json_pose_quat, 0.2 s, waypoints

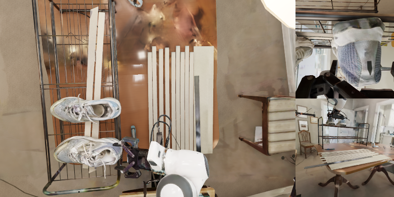R 504 304 391, -6 88 -47, -100 -6 2, 88. Camera 792 244 1122, -9 -9 -99, 0 -100 9
{"arm": {"position": [0.504, 0.304, 0.391], "rotation": [0.347, -0.622, 0.591, 0.379], "gripper": 0.088}}

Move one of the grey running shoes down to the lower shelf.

{"arm": {"position": [0.503, 0.321, 0.376], "rotation": [0.348, -0.622, 0.597, 0.368], "gripper": 0.089}}
